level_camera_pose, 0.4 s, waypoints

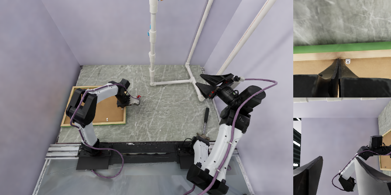R 256 433 358, -52 1 86, 0 100 -1, 52. L -155 828 421, 22 98 -1, -1 -1 -100, 0. Camera 855, 2 86 52, 100 -2 0
R564608339448501586500600499052 L461707355522598499499499400000

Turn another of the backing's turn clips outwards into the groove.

R564608339448501586500600499053 L479708352526596496493497400000
